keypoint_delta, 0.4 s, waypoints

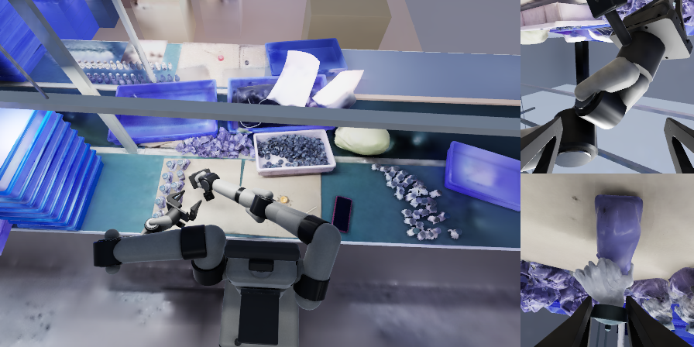R -282 1219 651, -15 77 63, -92 12 -37, 27. L -286 1084 474, 50 23 84, -86 1 51, 85. Camera 1290, 0 88 48, 100 0 0

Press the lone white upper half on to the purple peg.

R499501499482505491518500505 L499500501498500502505502496
